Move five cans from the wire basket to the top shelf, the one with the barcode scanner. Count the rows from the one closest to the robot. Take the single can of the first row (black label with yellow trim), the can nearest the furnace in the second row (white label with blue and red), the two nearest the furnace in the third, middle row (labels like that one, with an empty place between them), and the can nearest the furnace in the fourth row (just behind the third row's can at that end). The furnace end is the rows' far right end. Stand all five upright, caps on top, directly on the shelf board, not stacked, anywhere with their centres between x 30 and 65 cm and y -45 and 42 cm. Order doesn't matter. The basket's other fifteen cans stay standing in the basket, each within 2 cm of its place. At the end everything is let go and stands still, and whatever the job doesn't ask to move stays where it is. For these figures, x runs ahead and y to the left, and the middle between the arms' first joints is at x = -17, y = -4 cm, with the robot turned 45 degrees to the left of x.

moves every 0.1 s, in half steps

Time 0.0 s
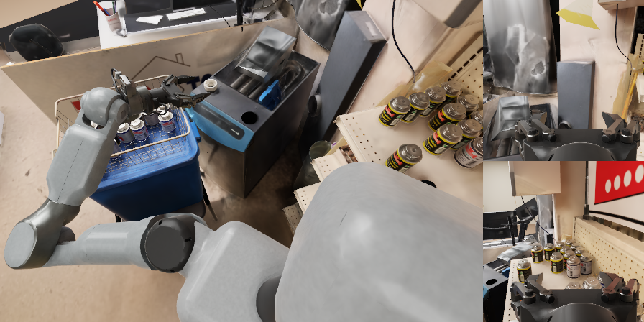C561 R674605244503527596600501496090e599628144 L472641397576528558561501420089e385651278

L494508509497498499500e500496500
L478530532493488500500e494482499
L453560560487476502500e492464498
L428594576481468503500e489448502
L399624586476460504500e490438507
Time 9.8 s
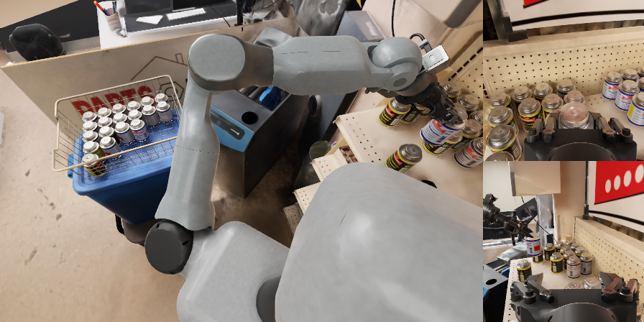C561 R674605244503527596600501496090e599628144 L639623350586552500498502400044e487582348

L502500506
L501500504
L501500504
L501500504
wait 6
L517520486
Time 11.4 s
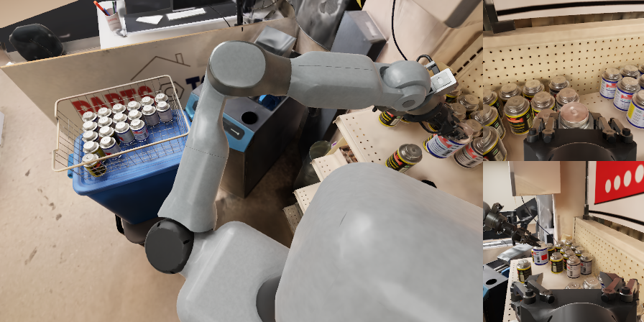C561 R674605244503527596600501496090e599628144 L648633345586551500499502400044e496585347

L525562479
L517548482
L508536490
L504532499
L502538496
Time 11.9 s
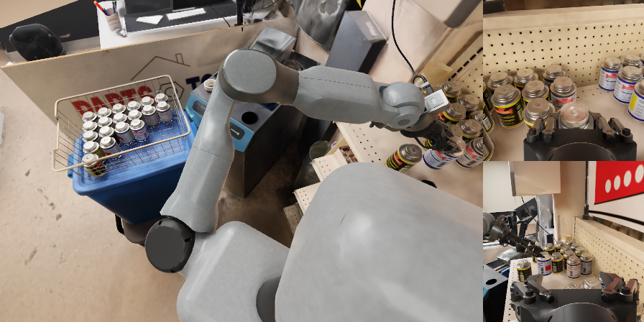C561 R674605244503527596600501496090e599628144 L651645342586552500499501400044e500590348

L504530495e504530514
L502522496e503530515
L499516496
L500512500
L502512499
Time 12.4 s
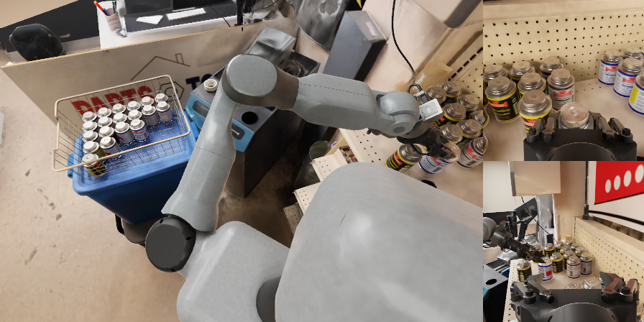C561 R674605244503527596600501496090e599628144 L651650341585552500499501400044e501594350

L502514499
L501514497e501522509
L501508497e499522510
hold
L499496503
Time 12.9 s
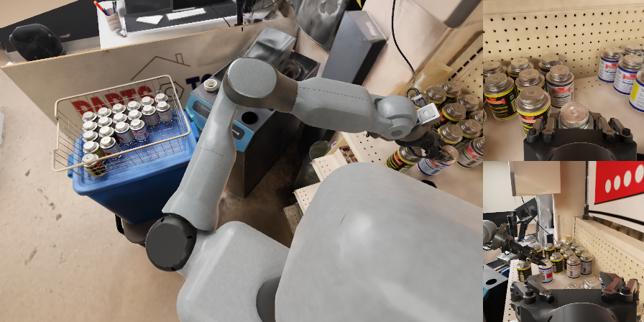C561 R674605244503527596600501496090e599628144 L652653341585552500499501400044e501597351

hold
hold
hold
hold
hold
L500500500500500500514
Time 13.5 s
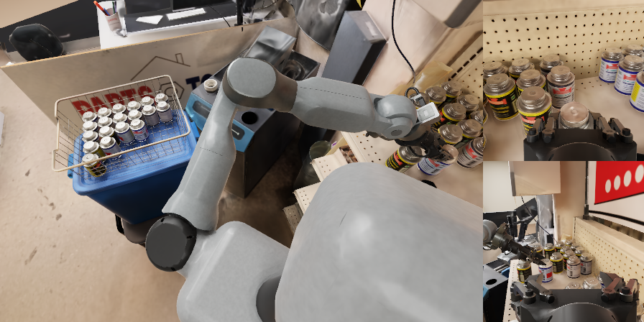C561 R674605244503527596600501496090e599628144 L652652341586552500499502400044e501598351

L500500500500500500514
L500500500501500502511
L498506501
L500506500
L501506497
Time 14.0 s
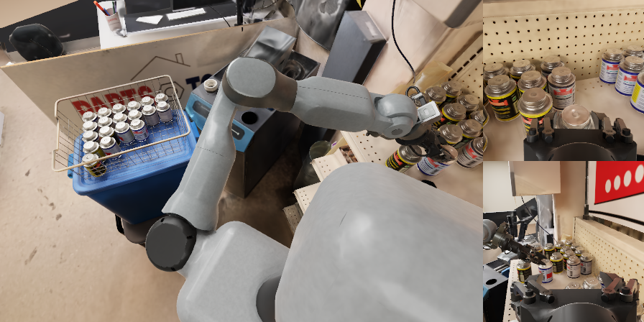C561 R674605244503527596600501496090e599628144 L652652341586552500499502400057e500597351

L501504497
L468464499
L440424499
L460434500
L488480493
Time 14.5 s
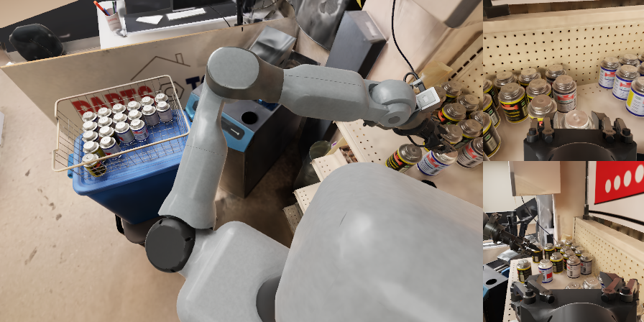C561 R674605244503527596600501496090e599628144 L645642342586552501499503400057e493592351

L497508492
L498504497
L498502497
L498502497
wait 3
L495498515500496500500e494500502
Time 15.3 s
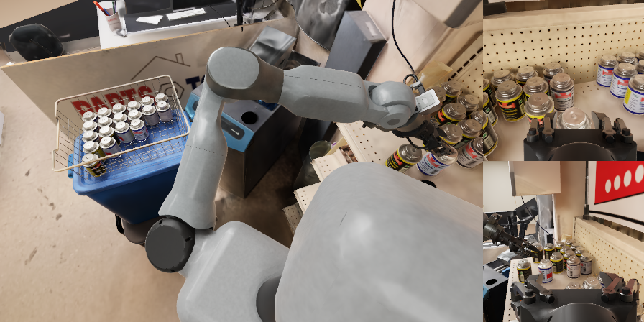C561 R674605244503527596600501496090e599628144 L644642341585552501499502400057e492592352

L483494554503490498500e477498505
L462486606508482497500e456496510
L434476661512474497500e434492512
L405468701512466497500e412490512
L370464735514458496500e396494509
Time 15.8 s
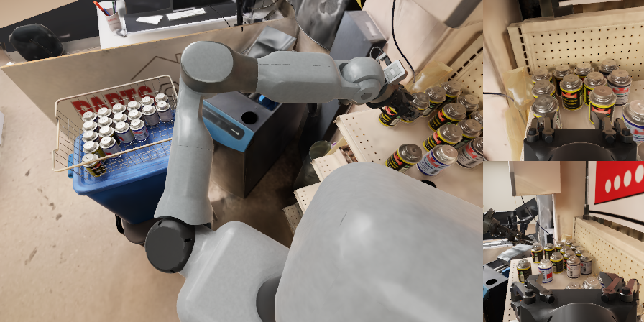C561 R674605244503527596600501496090e599628144 L631639372584550519517508402057e480591354

L331464755516452495500e381498504
L288464764514446496500e366504497
L249474754512442497500e360512487
L343486644508466497500e416508488
L321496632506466498500e412516483
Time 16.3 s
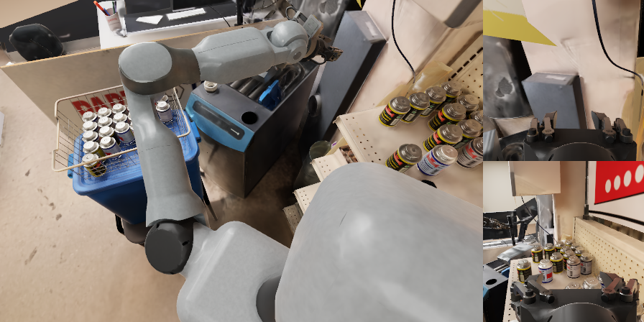C561 R674605244503527596600501496090e599628144 L578633434567543560559518421057e446593352

L238504663506452498500e379530469
L288504633503460498500e407526475
L291524597501464497500e415532470
L217542601501454497500e386550451
L273542580498462497500e413542462
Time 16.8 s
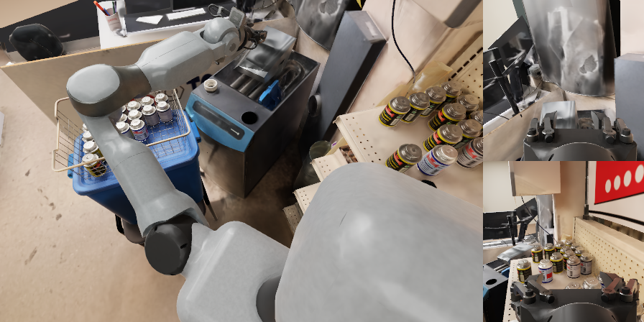C561 R674605244503527596600501496090e599628144 L514639466539541582585517451057e420603343

L293558546496466498500e428544459
L235580534497456495500e407566439
L288578527495464496500e430556452
L322588500492470496500e446556454
L284612482491464494500e434576436
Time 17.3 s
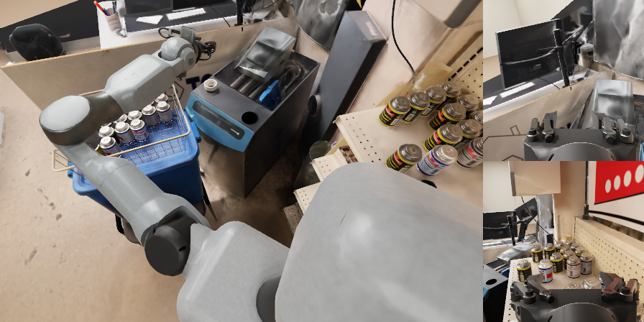C561 R674605244503527596600501496090e599628144 L461659471514544589597513479057e403616331

L328604482489470495500e451560451
L364602468489476495500e465558454
L348618452490472492500e460576440
L323680425481466493500e459594427
L368658424484472494500e474582436
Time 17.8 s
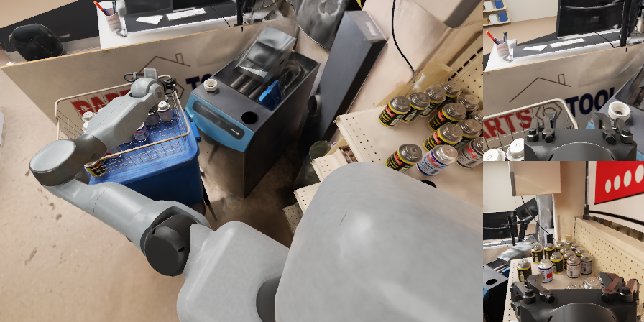C561 R674605244503527596600501496090e599628144 L421692460494554584600508503057e392635316

L417628432487478492500e486572449
L442606440488484493500e491558458
L464576457492490496500e496542469
L482542476496494498500e498524482
L493514493e500510493
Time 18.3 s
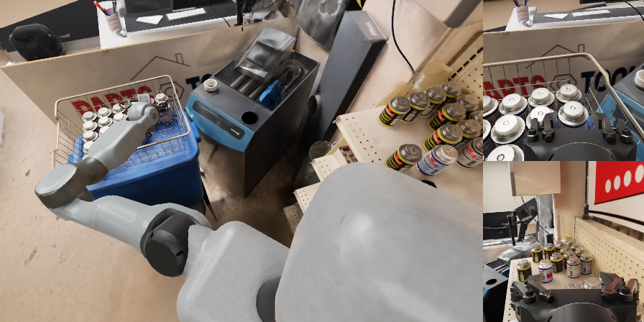C561 R674605244503527596600501496090e599628144 L406717446486563577599503516057e390648307

hold
L499496503
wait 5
L497520521
L493542540
L482546545
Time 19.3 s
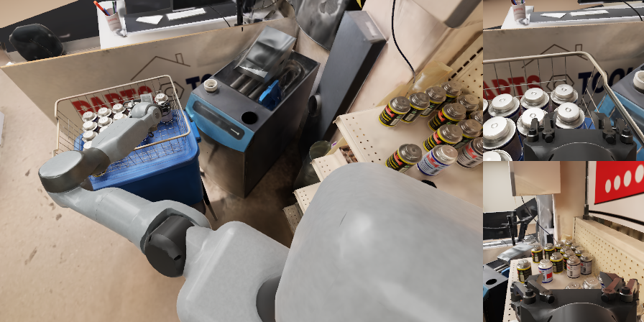C561 R674605244503527596600501496090e599628144 L407722452487562577599502515057e392644314

L478530529
L488526525
L494528523
L494526520
L495520518
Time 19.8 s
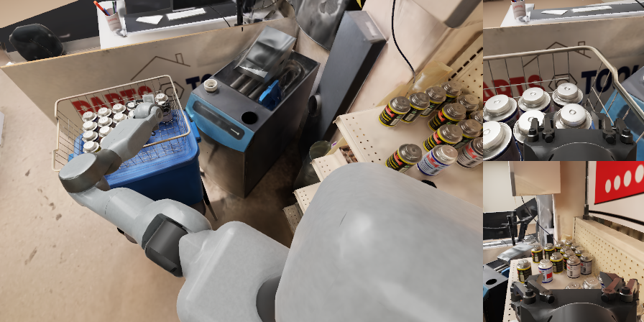C561 R674605244503527596600501496090e599628144 L405729458486562577599504515057e396653318

L494516513
L494514509
L494512509
L497512509
L496512508
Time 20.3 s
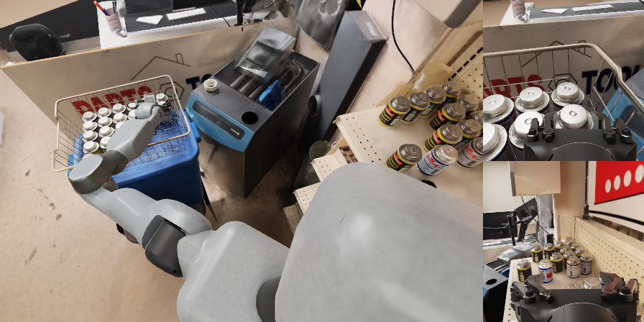C561 R674605244503527596600501496090e599628144 L404732461486562577599503516057e399658319

L496512508
L496508505
L498504501
hold
hold
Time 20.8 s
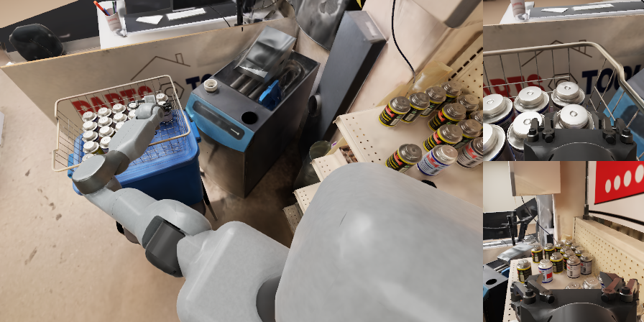C561 R674605244503527596600501496090e599628144 L404733461486562577599503516057e400660320

L499500498500500500473
L499500498500500500473
L497500499500500500481
L500500500500500500487
L500500500500500500487
L500500500500500500487
L503472501
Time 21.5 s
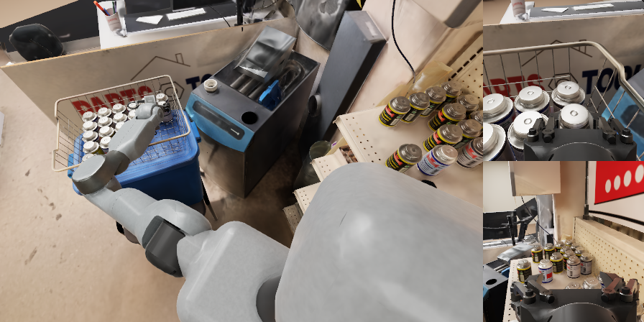C561 R674605244503527596600501496090e599628144 L404733461486563577599503516044e400659320

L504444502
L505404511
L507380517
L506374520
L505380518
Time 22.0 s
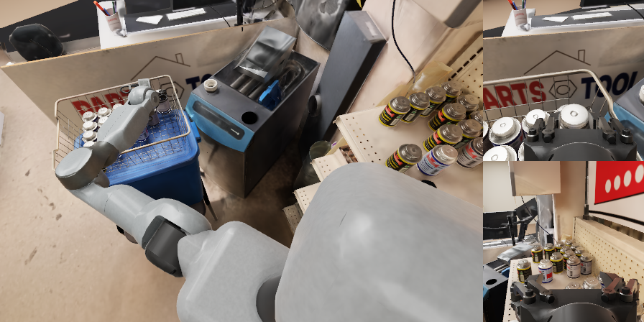C561 R674605244503527596600501496090e599628144 L405711462486563576599503516041e396647320

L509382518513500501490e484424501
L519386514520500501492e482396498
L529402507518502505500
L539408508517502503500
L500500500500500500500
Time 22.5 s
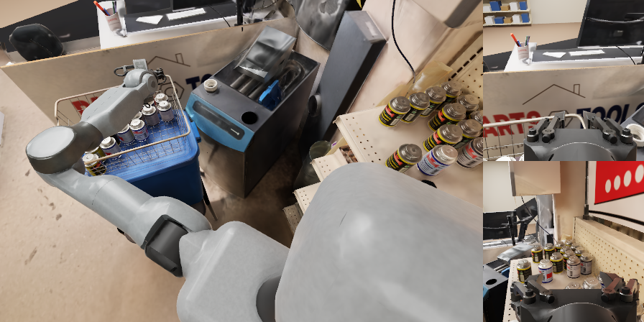C561 R674605244503527596600501496090e599628144 L410684466485551585599502516031e394626320

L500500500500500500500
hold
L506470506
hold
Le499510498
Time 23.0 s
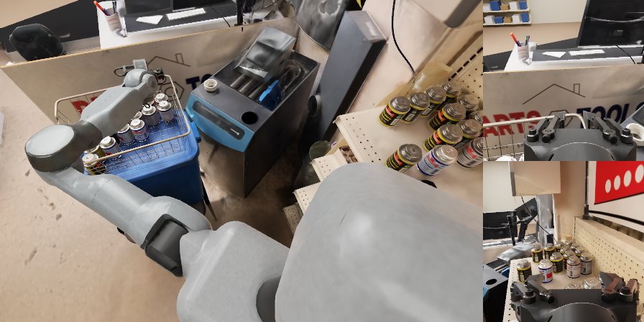C561 R674605244503527596600501496090e599628144 L410685466485551585599501517031e394625320

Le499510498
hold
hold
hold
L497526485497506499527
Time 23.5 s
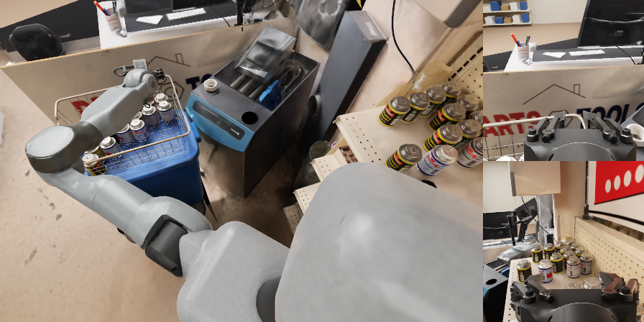C561 R674605244503527596600501496090e599628144 L410685466487551585599500516034e394625320

L495552470494510499527
L482564462491510504519
L490546473494508502505
L491540475496508501500
L492548469493510500500
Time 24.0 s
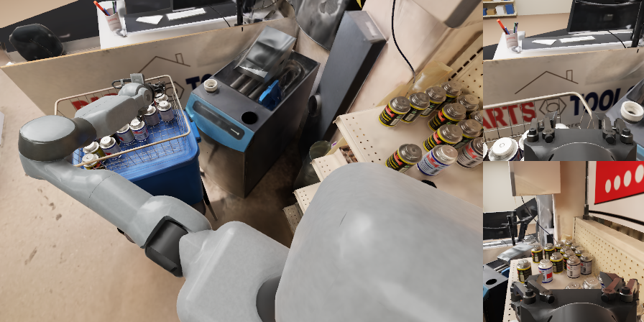C561 R674605244503527596600501496090e599628144 L409697459493555583600500508057e395615320

L489558464491512501500
L490538478496508501500
L487534480496504501500
L491530482497506499500
L489530483497506502500
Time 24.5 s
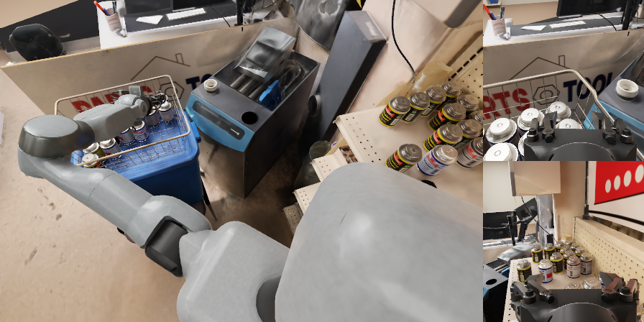C561 R674605244503527596600501496090e599628144 L407709452500560580600500499057e395613320

L490522488497504502500
L493516490
L494514492500502500500
L494514492499504498500
L496514493
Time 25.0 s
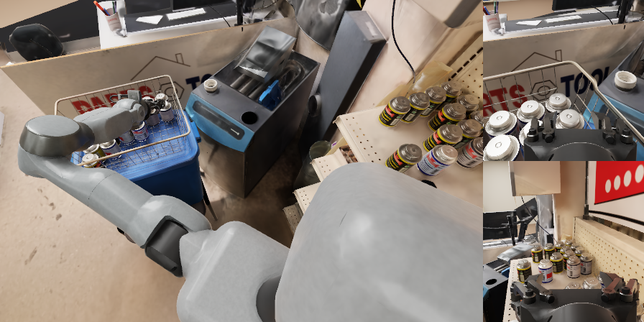C561 R674605244503527596600501496090e599628144 L407713449503561579600500496057e395613320

L491512494498502501500
L496514493
L495510496
L498506497
hold
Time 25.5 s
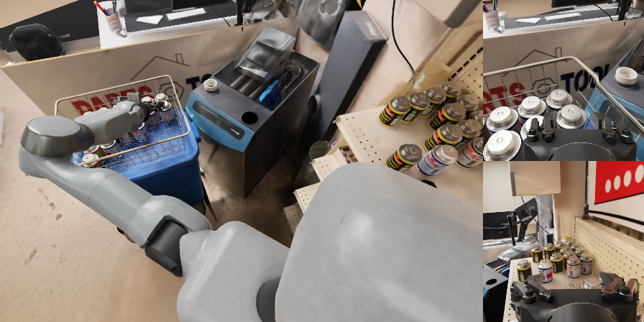C561 R674605244503527596600501496090e599628144 L406716448503562579600500495057e395616320

hold
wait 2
L500520522500496500500
L499542542500494500500
L498552544500492500500
L493526533502492499500
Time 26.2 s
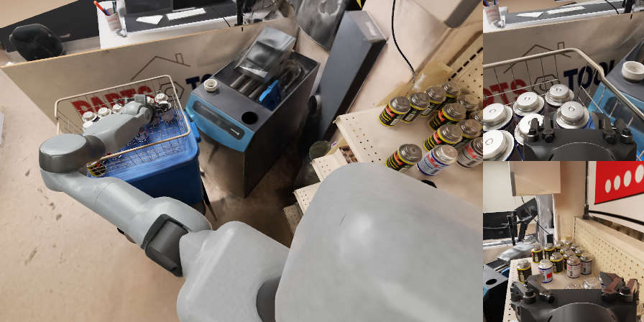C561 R674605244503527596600501496090e599628144 L406725454500563578600502498057e394633320

L497514528502492496500
L493518526501494502500
L499528520500494500500
L496518519
L497512517
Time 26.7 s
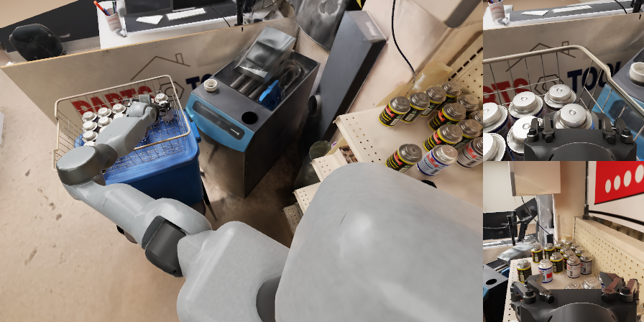C561 R674605244503527596600501496090e599628144 L406729459497562578600502502057e396647320

L496512512500496500500
L498514508
L498514508
L496512508500498500500
L497514507
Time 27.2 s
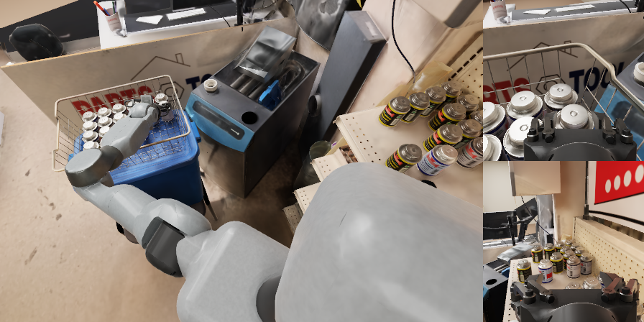C561 R674605244503527596600501496090e599628144 L406733462496562578600502504057e398653321

L499508506
L500504500
hold
hold
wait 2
L498498501500498500473
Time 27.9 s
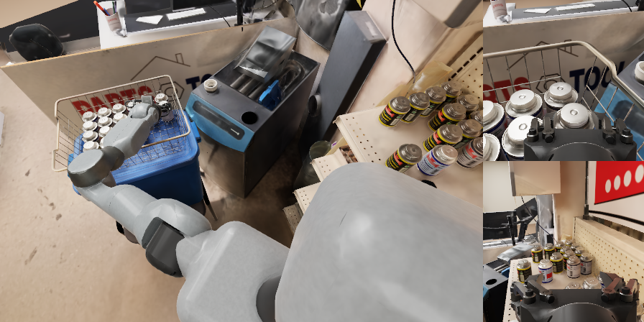C561 R674605244503527596600501496090e599628144 L405734462495562578600502504053e399654322

L498498501500498500473
L503500501500500500481
L503500501500500500486
L501500502500500500486
L501500502500500500486
L503472501
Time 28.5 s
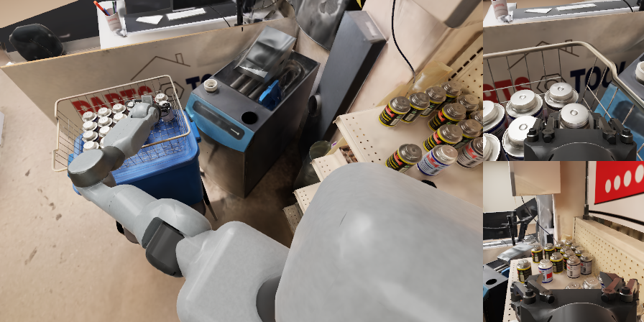C561 R674605244503527596600501496090e599628144 L406733462495562578600502505044e399654322

L503444501
L501406509
L502384513
L502378518
L502382518
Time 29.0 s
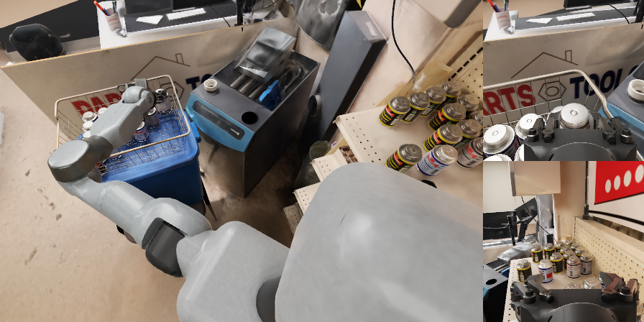C561 R674605244503527596600501496090e599628144 L406712463495563577600502505044e395640321

L508382516512500500490
L515378516520500501490
L526388514521500503490
L536396515521502503490
L525440510511502502490
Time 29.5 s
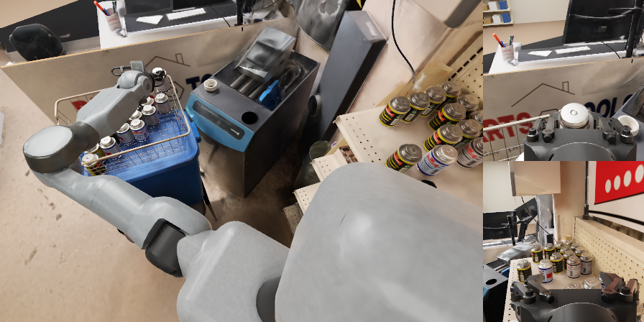C561 R674605244503527596600501496090e599628144 L411687466495552585600502505044e393625319

L508476504
L498492501
L498490504
L496488505
L496486505
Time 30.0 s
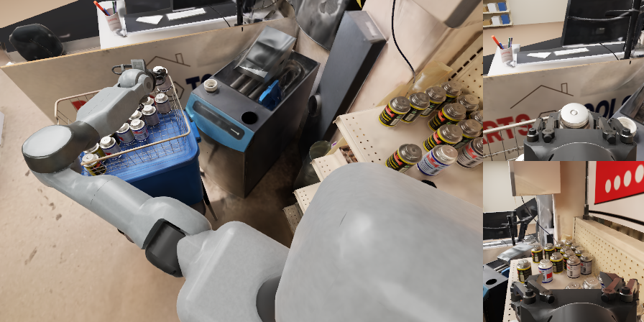C561 R674605244503527596600501496090e599628144 L413685466495552586600502505044e393624319

L497492502
L497492502
L498496501
hold
hold
L502484503503500501490e500492500
